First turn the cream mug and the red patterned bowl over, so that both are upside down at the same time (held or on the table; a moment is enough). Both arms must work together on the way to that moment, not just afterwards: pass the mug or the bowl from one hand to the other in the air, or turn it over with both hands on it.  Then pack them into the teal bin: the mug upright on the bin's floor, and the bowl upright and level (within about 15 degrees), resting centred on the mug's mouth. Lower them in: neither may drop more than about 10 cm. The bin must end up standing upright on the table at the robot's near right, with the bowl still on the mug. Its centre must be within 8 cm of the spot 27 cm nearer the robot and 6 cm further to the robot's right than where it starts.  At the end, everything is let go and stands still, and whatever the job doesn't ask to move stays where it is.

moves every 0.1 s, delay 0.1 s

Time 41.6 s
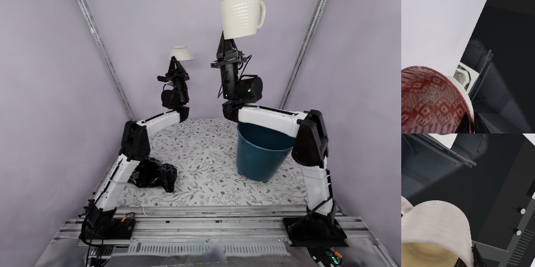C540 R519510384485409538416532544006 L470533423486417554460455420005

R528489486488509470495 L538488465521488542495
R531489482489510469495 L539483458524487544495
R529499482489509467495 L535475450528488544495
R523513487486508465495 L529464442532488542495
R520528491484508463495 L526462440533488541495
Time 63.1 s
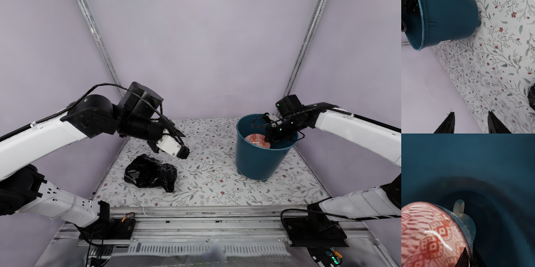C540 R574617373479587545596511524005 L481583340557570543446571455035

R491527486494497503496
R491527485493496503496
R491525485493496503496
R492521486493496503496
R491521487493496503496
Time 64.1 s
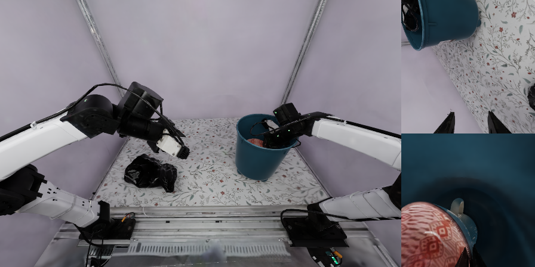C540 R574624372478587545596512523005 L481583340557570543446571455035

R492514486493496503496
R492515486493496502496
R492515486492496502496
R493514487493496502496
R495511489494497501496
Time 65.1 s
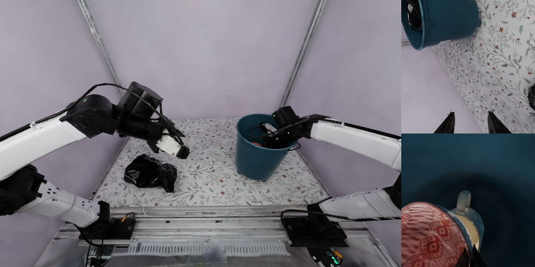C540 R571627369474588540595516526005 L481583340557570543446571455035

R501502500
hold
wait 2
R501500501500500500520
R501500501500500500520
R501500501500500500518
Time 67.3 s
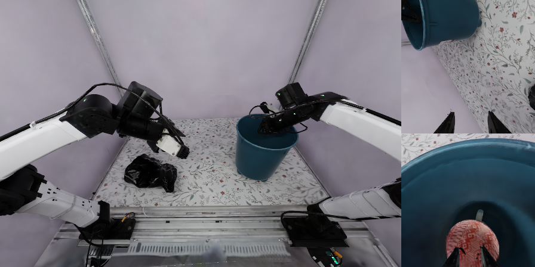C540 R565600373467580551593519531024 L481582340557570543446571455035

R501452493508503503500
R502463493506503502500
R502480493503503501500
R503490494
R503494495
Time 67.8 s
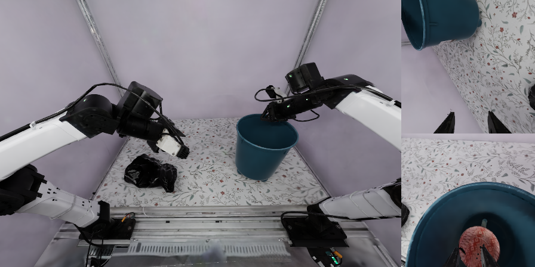C540 R564585373464573558592521532024 L481582340557570543446571455035

R503494496
R503494497
R503493497502502499500
R503493498502502499500
R502494498
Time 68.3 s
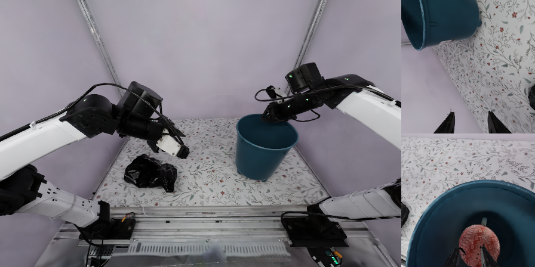C540 R564585372464574557593521531024 L481582340557570543446571455035

R502496499
hold
hold
hold
hold
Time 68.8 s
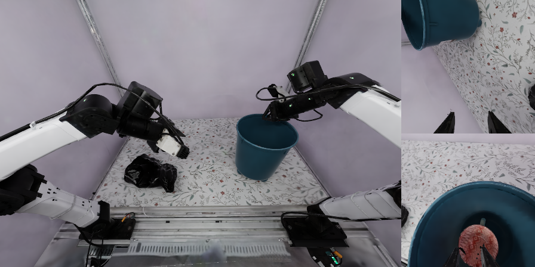C540 R565583372466573559593520530024 L481582340557570543446571455035

hold
hold
hold
hold
hold
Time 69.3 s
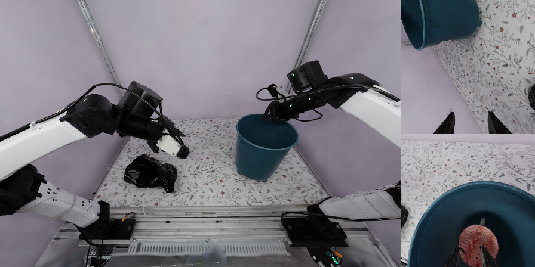C540 R565583372466573559593519530024 L481582340557570543446571455035

hold
hold
hold
hold
hold
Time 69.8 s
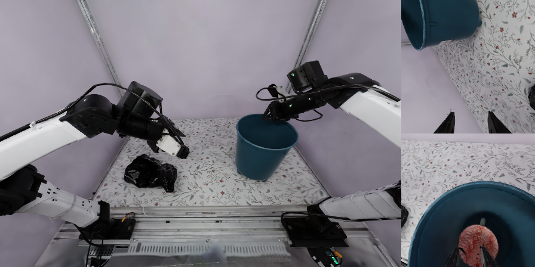C540 R565583372466573559593519530024 L481582340557570543446571455035

done
